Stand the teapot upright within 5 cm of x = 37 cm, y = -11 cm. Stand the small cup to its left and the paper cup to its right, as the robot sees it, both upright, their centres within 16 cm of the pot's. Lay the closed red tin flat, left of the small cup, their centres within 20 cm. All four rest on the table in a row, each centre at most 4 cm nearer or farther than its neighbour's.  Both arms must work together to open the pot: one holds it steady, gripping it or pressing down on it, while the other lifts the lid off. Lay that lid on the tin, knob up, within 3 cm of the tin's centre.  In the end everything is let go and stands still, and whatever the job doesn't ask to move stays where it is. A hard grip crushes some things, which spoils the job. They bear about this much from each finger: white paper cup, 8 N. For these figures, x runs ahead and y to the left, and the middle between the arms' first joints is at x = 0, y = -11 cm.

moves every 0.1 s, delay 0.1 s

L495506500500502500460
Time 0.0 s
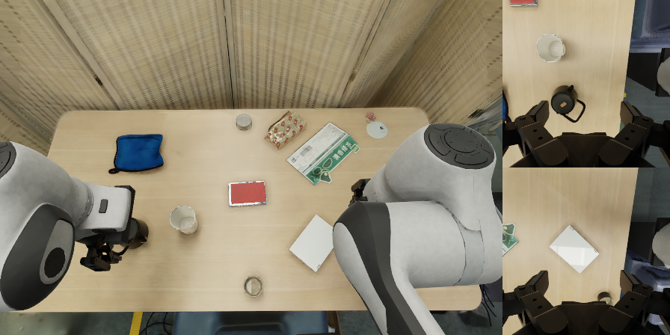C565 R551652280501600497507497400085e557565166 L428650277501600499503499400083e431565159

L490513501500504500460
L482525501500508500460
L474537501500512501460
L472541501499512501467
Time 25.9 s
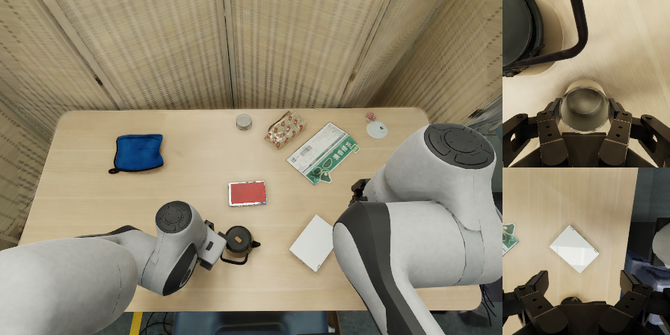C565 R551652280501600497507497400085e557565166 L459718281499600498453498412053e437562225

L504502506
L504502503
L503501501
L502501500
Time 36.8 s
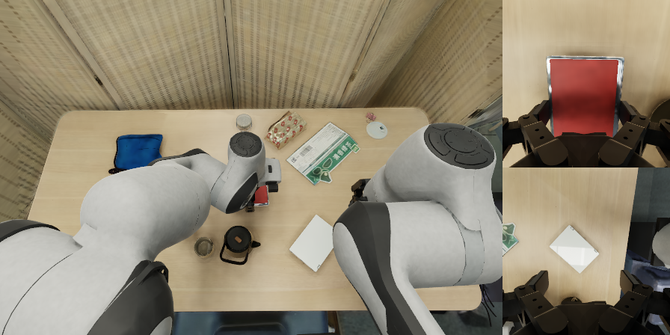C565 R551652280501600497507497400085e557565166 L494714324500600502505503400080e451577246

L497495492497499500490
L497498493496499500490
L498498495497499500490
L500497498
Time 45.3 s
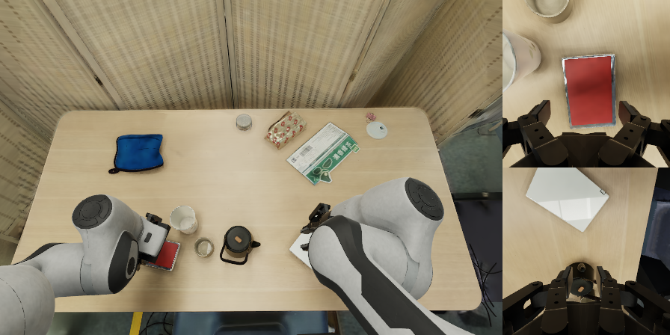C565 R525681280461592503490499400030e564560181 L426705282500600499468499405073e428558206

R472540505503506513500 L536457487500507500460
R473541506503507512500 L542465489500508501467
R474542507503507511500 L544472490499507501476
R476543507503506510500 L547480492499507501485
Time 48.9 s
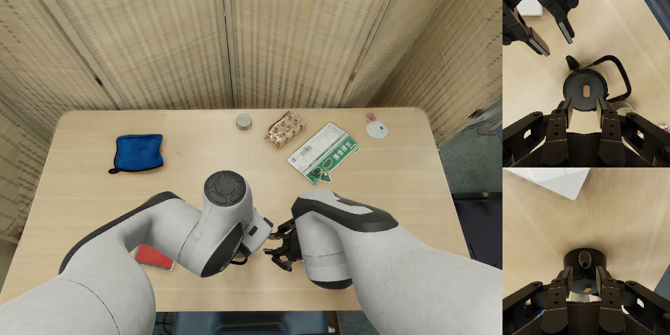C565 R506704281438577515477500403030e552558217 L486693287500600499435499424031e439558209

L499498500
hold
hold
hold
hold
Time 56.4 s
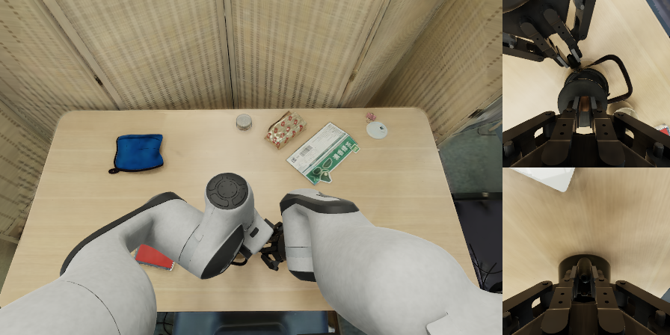C565 R499713282438577515477500403015e540562226 L486693287499600500435500424011e439558209

L500503499
L500503499
L500503499
L500503499
L500503500
L500503500
L501503500
L501502501
L501502501
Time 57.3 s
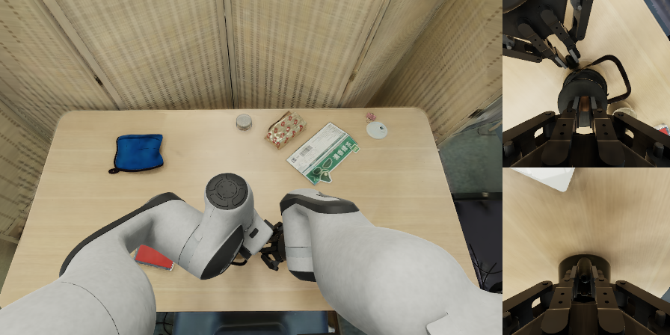C565 R499713282438577515477500403015e540562226 L486694286499600500434499425011e439558209

L501501502
L501500502
L501500502
L501500502
L501500502
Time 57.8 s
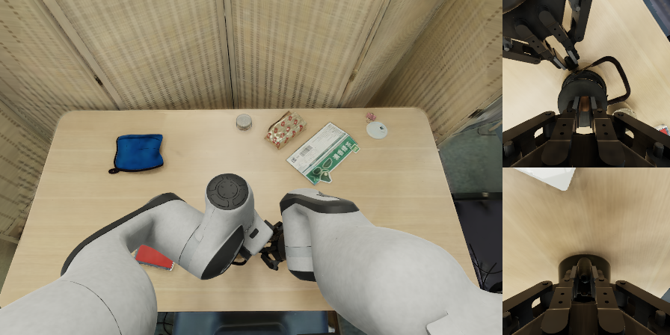C565 R499713282438577515477501403015e540562226 L486694286499600500434499425011e439558209

L501500502
L501500502
L501500502
hold
hold
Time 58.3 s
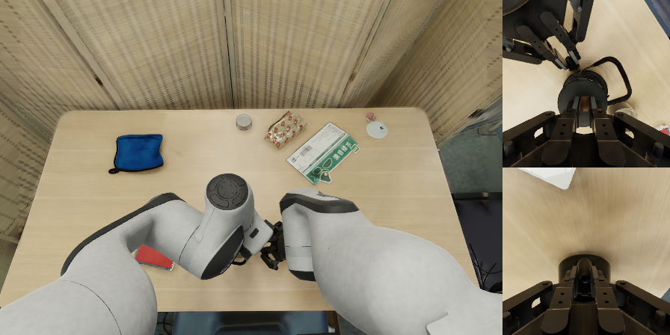C565 R499713283437577515477501403015e540562226 L486694287499600500434500425011e439558209

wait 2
L491490499
L482480498
L468478496
L456478492
L447480486
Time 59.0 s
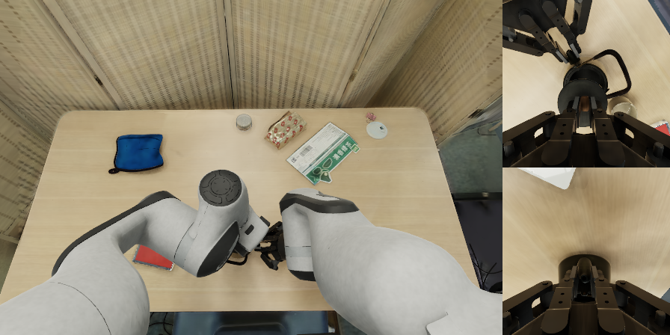C565 R499713283437577515477501403015e540562226 L482691289500600501435501424011e437558206

L442486483
L441490481
L442492480
L443495480
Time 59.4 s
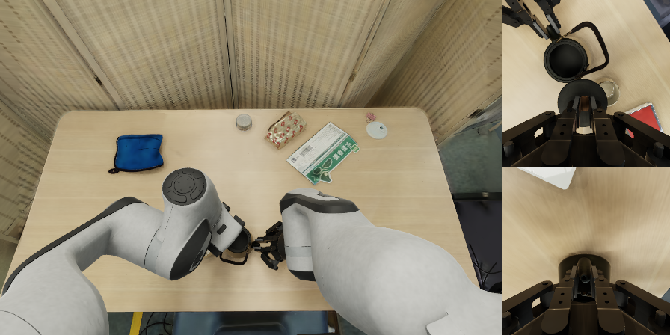C565 R499713283438577516477501403015e540562226 L467690287500600501435501424011e432557200

L443497481
L443499482
L444502482
L444505483
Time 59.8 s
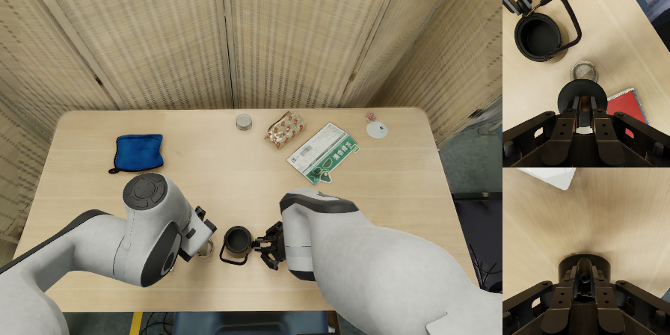C565 R499713283438577515477501403015e540562226 L452690285501600500436500423011e429557195

L446507484
L449512486
L451517487
L454521487
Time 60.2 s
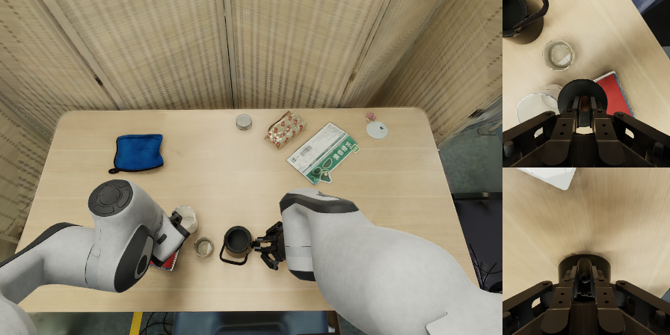C565 R499713283438577515477501403015e540562226 L437694282500600499436500423011e427557194

L461530488
L468536490
L476538492
L481535493
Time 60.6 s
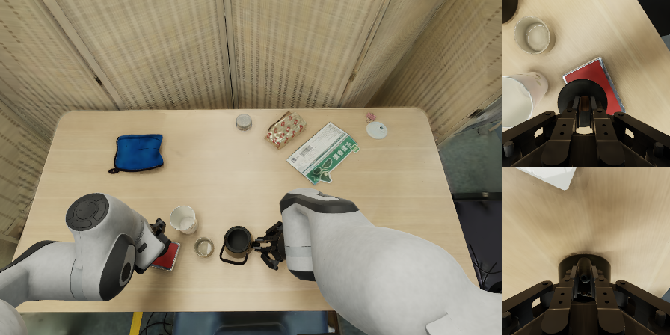C565 R499713283438577515477501403015e540562226 L428702280501600501436501423011e426557199

L487531495
L491526496
L493521497
L495517498
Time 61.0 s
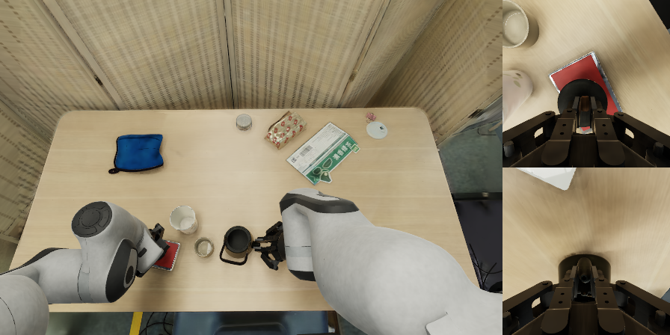C565 R499713283438577515477501403015e540562226 L425710280499600501435500424011e427558209

L497514499
L498512499
L499511500
L499511500
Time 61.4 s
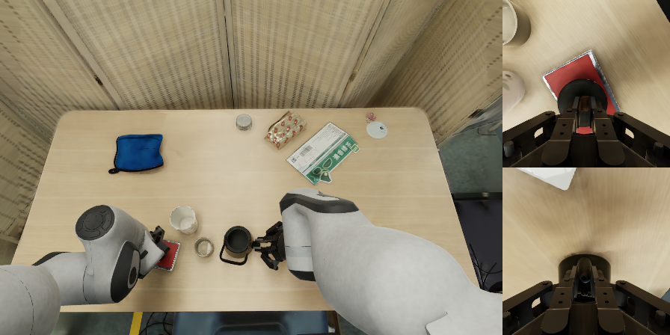C565 R499713283438577515477501403015e540562226 L424713279499600500435500424011e428559214

L500510500
L501508500
L502505501
L502503501
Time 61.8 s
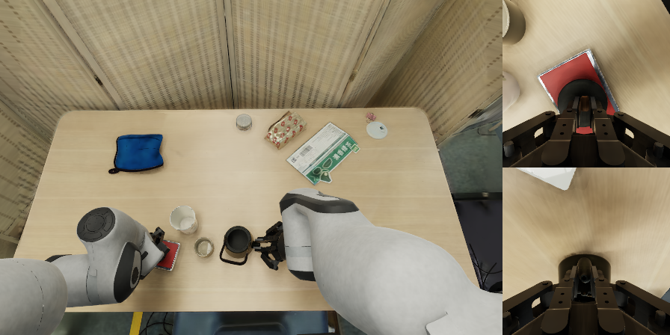C565 R499713283438577515477501403015e540562226 L424715279499600500435500424011e429559217

L502501501
L502501501
L502501500
L503501500
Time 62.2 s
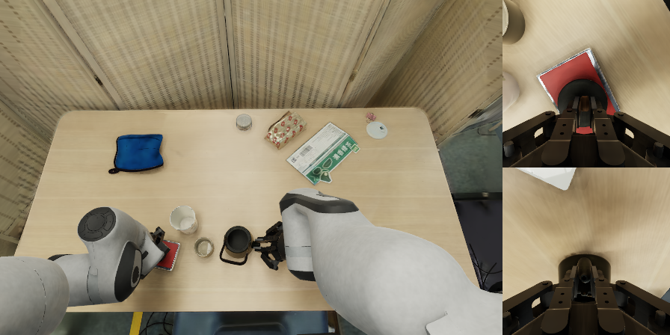C565 R499713283438577515477501403015e540562226 L424716279499600500435500424011e429559218

L502501500
hold
hold
hold
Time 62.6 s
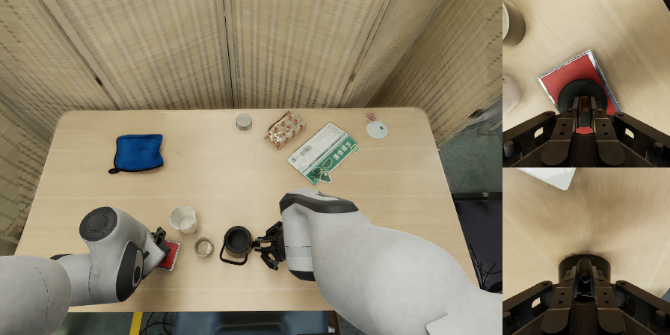C565 R499713283438577515477501403015e540562226 L425716279499600500434500425011e429560218

hold
hold
R500500500500500500516 L499500500500500500520
R500500500500500500516 L499499500500500500520
R504496499500500500516 L499495500500500500519
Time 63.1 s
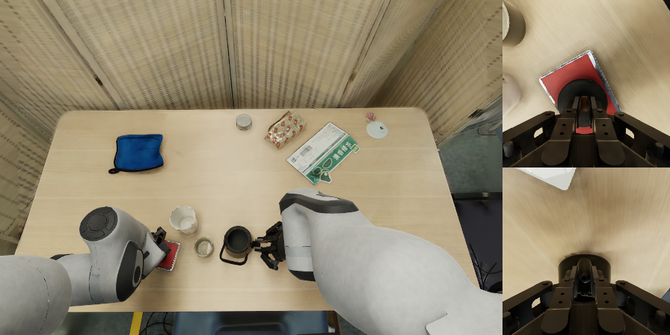C565 R499713283438577516476501403027e540562226 L425716279499600500434500425024e429560218

R507491498500500500508 L499490500500500500511
R514481496 L500480499
R521471494 L500470498
R516459494501493503500 L499453496
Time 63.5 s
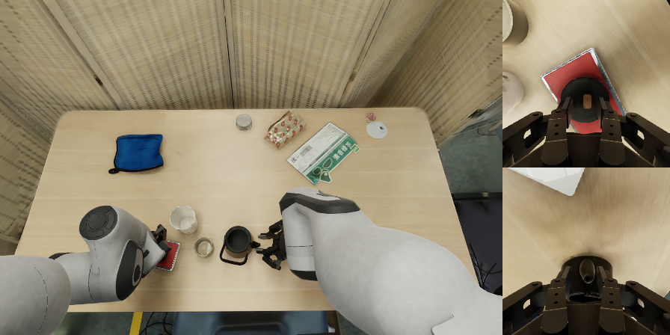C565 R502711283440578515476500403031e543561224 L425714280499600501433500426031e429559214

R510451495501487505500 L499439495
R495456500501483506500 L498433494500497500540
R482465504501482507500 L498432492500497500540
R477477503500484507500 L498442490500497501540
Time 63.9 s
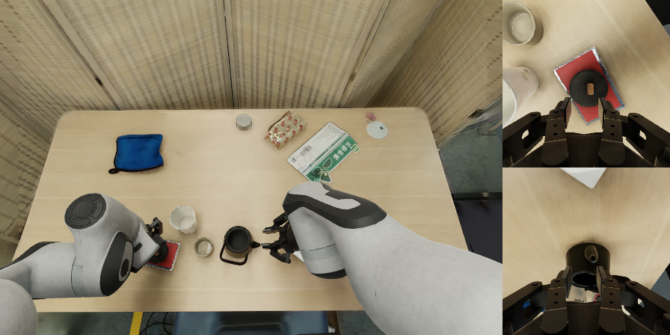C565 R503700285437577508490502401031e551558218 L425699282501600500433501426042e426557200

R470489507499482506540 L498461488500497501540
R466497512498480505540 L497478488499498502534
R461503516497477504540 L496490487498498502526
R458509520497475503540 L496497487497498503517
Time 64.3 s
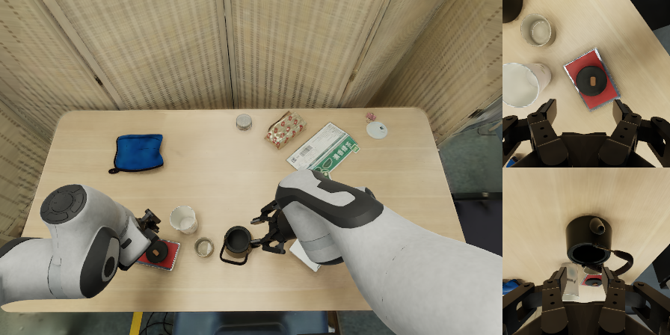C565 R494695289432573497507503400052e549559220 L425690282502600502433503426076e425557187

R456514521496475503533 L496498487497498503509
R456517521496474503524 L496498488498498503500
R457519521496474503516 L496497490499498502500
R458519522497473503507 L498497493
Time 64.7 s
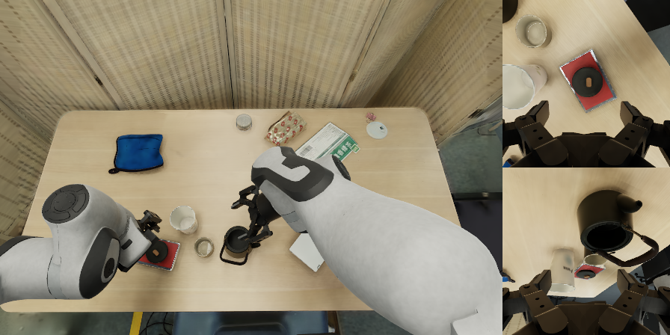C565 R481696295433571480530502404085e538564230 L425690280499600500434500425085e425557186

R459519522497473504500 L499497495
R460518523497473504500 L500498497
R473515517497480504500
R477513516496482504500
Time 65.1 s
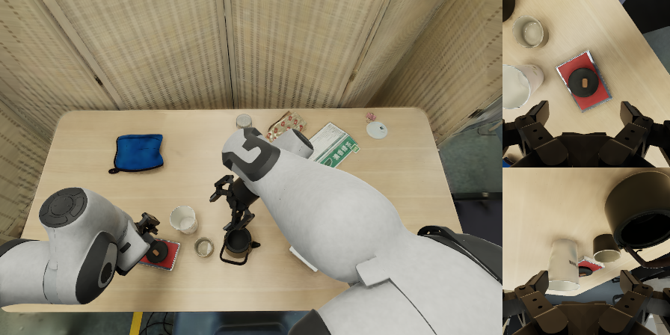C565 R467700302439570464552501414085e527573242 L424689279499600501434500424085e425558184

R481511514496482504500
R482508514496483505500
R488506511497486504500
R490506509497488504500
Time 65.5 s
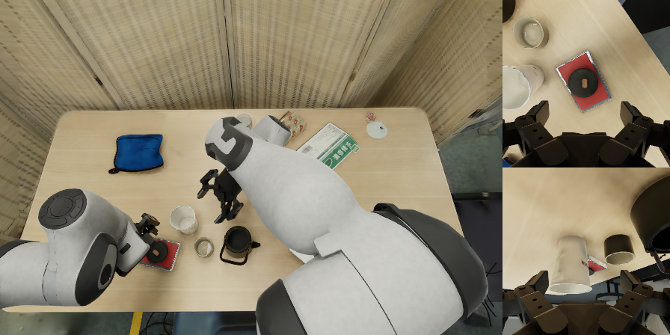C565 R461702306443569455562500421085e522580248 L424689279499600501434500424085e425558183

R492505507497488504500
R493503506497489504500
R494502506497490504500
R496502505497491503500
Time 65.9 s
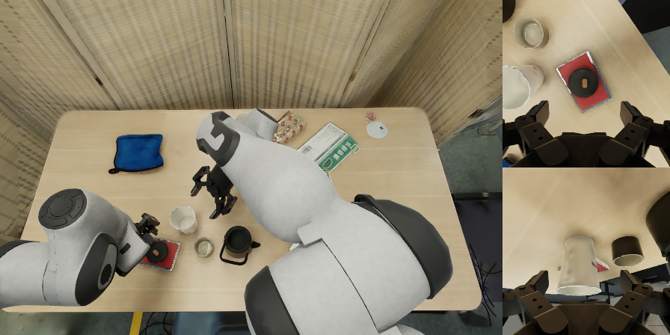C565 R457703308445568451567501426085e520585251 L424689279499600501434500424085e425558183

R497502504497491503500
R498502504496491503500
R497501504496491503500
R500501503496493503500
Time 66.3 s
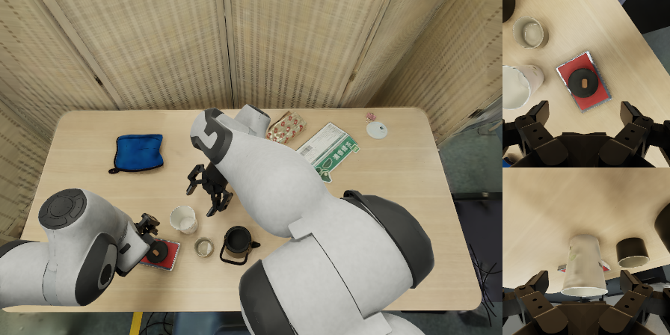C565 R455704309448567448571501430085e518588253 L424689279499600500434500424085e425558183

R502500502497495503500
R505499500497496503500 L500500502
R506498498497496502500 L500500502
R507497498497496502500 L500499503
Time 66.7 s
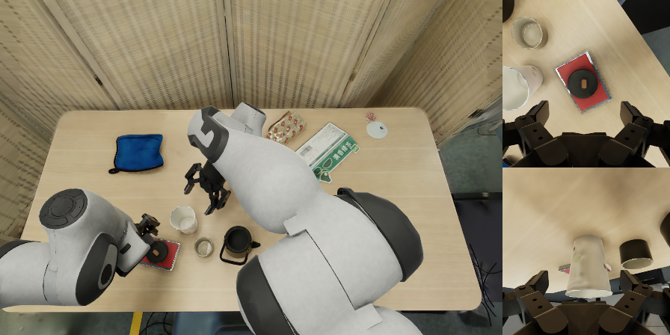C565 R454704310448567447572501430085e518589255 L424689279499600500434500424085e425558183

R506497498497497502500 L500499503
R506498499497498502500 L500499502
R504500500498498502500
R502501499
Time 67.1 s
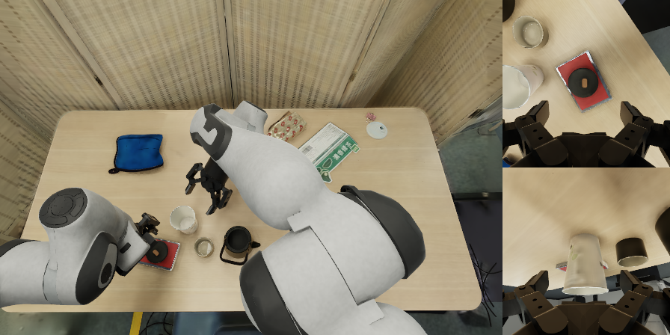C565 R456703310448565444573500432085e519590256 L424689279499600500434500424085e425558184

hold
R498501499
R498500499
hold
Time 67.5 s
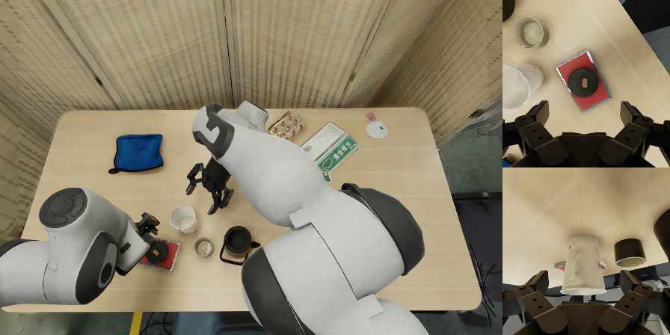C565 R456704309448564443574500433085e519591257 L424689279499600500434500424085e425558184

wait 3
R492510493
R484520486
R476529481
R474530480
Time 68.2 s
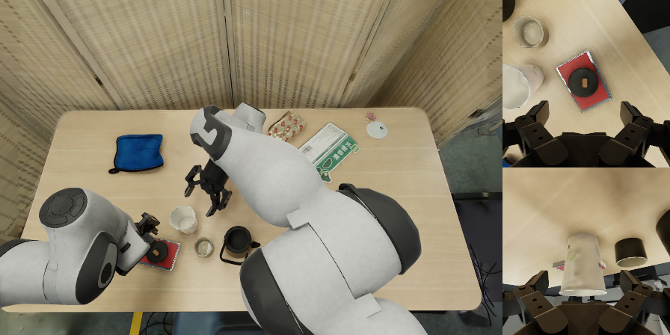C565 R453706307450564442575499434085e517592257 L424689279499600500434500424085e425558184

R474527481502502500500
R479519486502504501500
R484512490502504501500
R490508494502505501500
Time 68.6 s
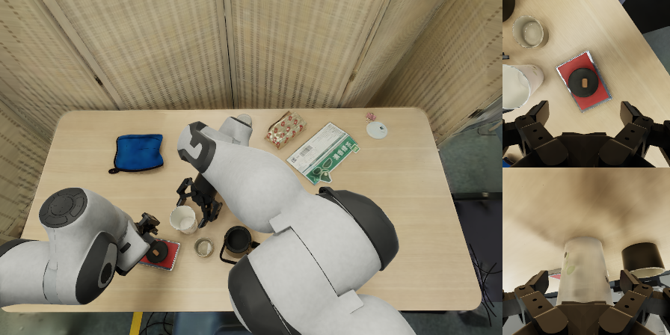C565 R447713301451564441576498436085e514594257 L424689279499600500434500424085e425558184

R492505496502505501500
R496504497502505502500
R498503496502504502500
R499503497502504501481
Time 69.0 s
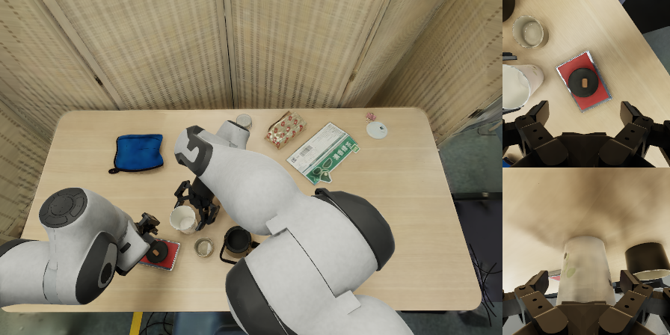C565 R446714300451564441576499435085e513595256 L424689279499600500434500424085e425558184

R498502498502504501481
R498501498502504501484
R497500499502504501494
R497500499502504501500
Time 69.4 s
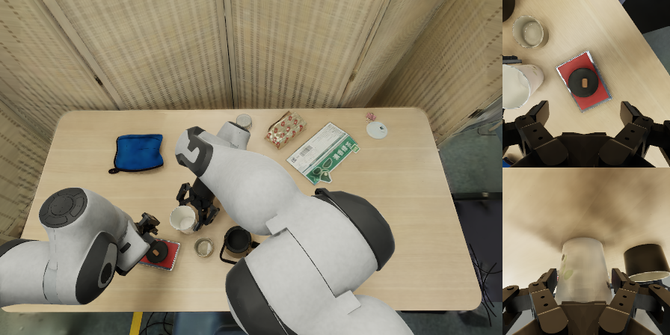C565 R446715300451564441576499435065e513595256 L424689279499600500434500424085e425558184

R498499498502504501500
R499498497
R500496497
R500496499
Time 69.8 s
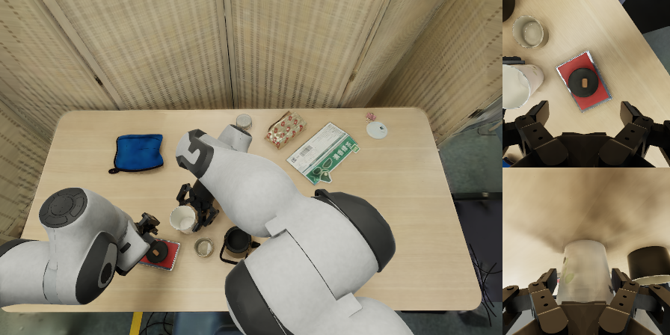C565 R446715299448565444574500433066e514593255 L424689279499600500434500424085e425558184

R500497500
hold
R503497498
R505494496
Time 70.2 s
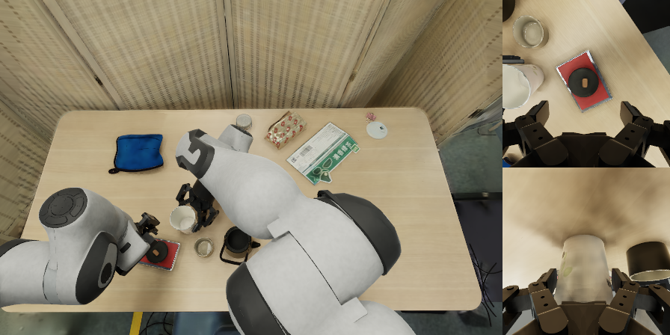C565 R446714299448565444574501432066e514592254 L424689279499600500434500425085e425558184

R505490496
R504486498
R503483499
R503482500
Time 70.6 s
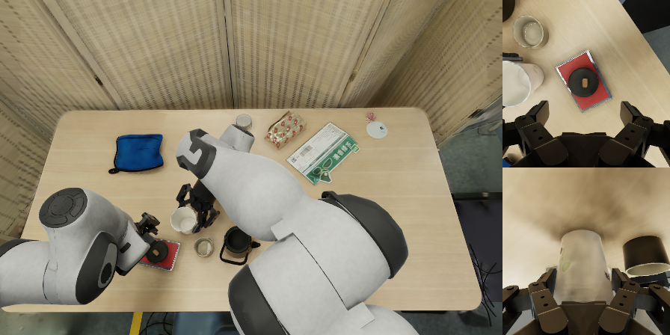C565 R446711298447565445573502432066e515589253 L424689279499600500434500425085e425558184

R503471500
R504460499
R505467499
R506476497497498497500
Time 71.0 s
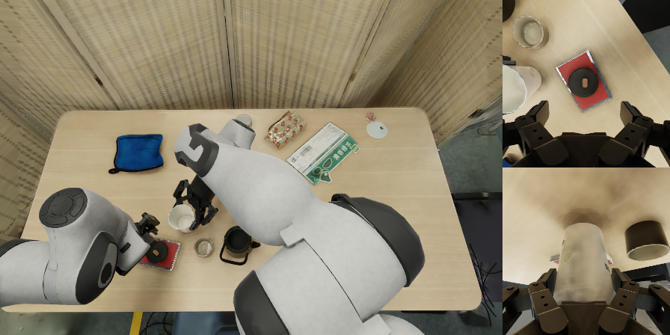C565 R445702299445565447572504431066e517586251 L424689279499600500434500425085e425558184

R508489496497498497500
R509498495496498497500
R509502496496497496500
R508501497497497497500
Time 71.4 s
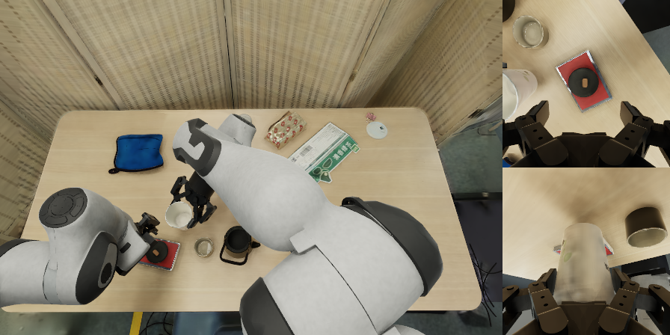C565 R446700298446565446573504431066e519583249 L424689279499600500434500425085e425558184

R506500499497498497500
R503500502
R501499503
R499500504
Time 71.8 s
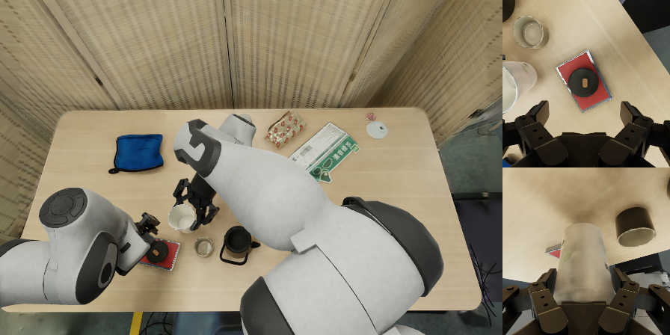C565 R448699297448565444574500432066e519583249 L424689279499600500434500425085e425558184

R497500504
R497502503
R498503502
R499503501
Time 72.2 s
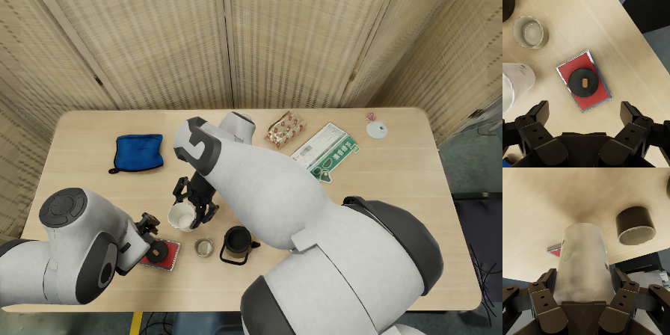C565 R447699298448565444574500432066e519584250 L424689279499600500434500425085e425558184

R499503500
hold
hold
hold
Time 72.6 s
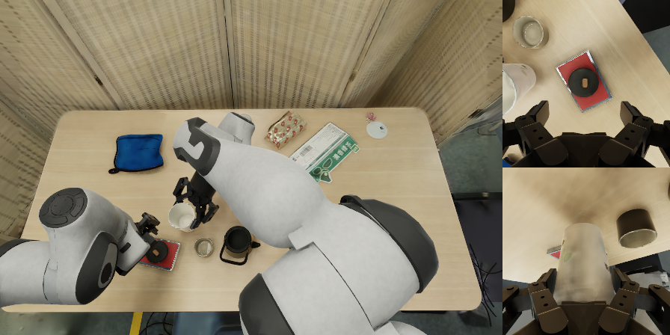C565 R447700298449565443574500433066e519584250 L424689279499600500434500425085e425558184

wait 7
R501495499
R501490499
R516478497
R531466496
R544464494
R552466491
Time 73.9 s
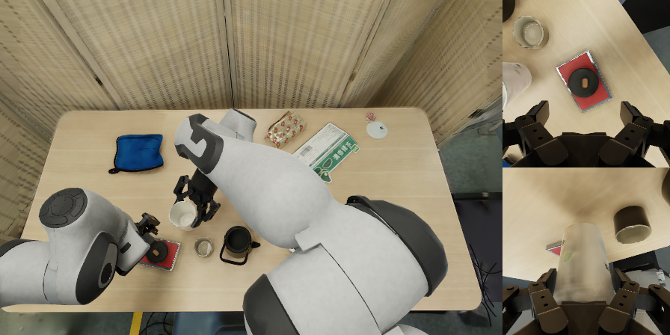C565 R451694299449564443575500434066e521581249 L424689279499600500434500425085e425558184

R550473488
R550479485
R549483483
R546485483
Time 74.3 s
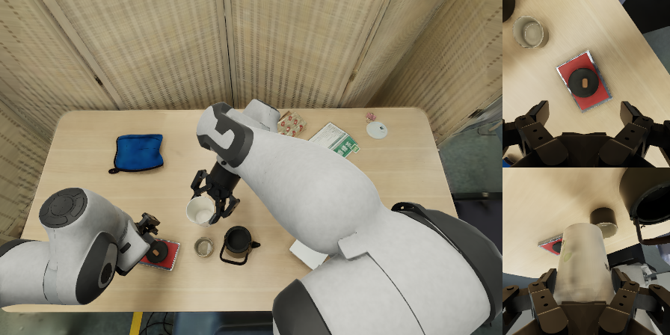C565 R465688298449564443574499432066e529575245 L424689279499600500434500425085e425558184

R547486484
R549486484
R546487485
R547488485
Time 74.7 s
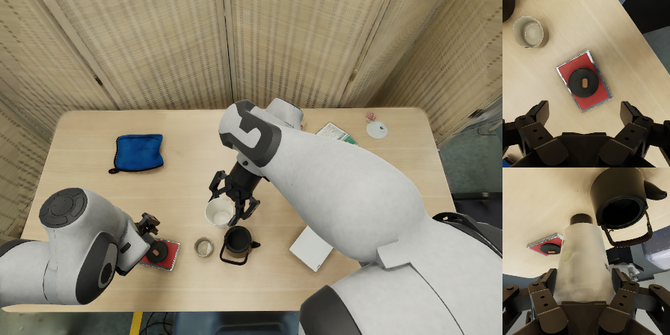C565 R478685296449565443574498432066e534571242 L424689279499600500434500425085e425558184

R548489484
R545490484
R546493484
R547496484
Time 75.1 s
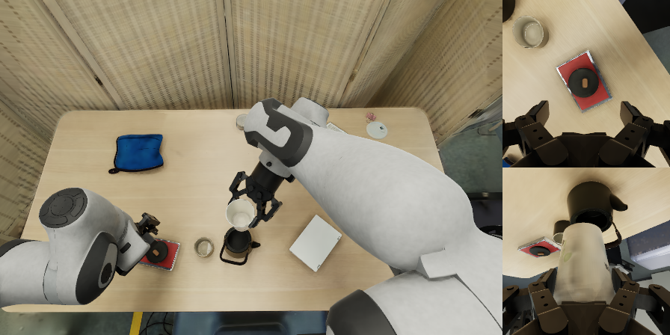C565 R492682294449565443574498432066e540568239 L424689279499600500434500425085e425558184

R544497485
R543505485
R542513485
R537516486
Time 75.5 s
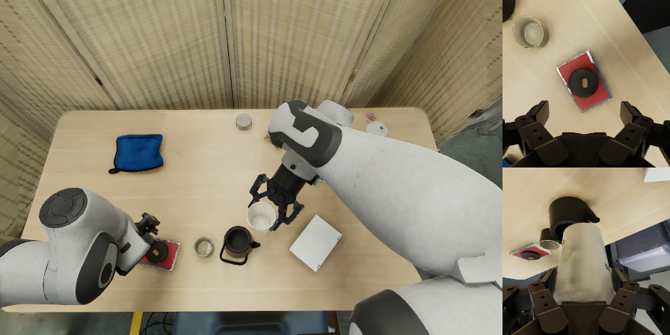C565 R505684292449565443573498432066e544566238 L424689279499600500434500425085e425558184

R530526487
R523536490
R517541493
R511548496
